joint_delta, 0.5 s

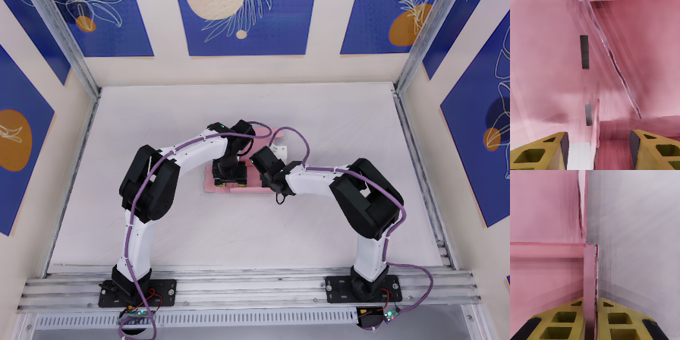R joints 42 107 59 -13 25 36, 359 -85 23, 60 -3 -80, -2 -100 3, 6. L joints -37 122 92 -59 3 -34, 321 55 26, -2 -4 -100, -3 -100 4, 44. Camera -179 -11 955, 51 -1 -86, -2 -100 0

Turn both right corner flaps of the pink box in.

R500502504501500501494 L531550611482510529500
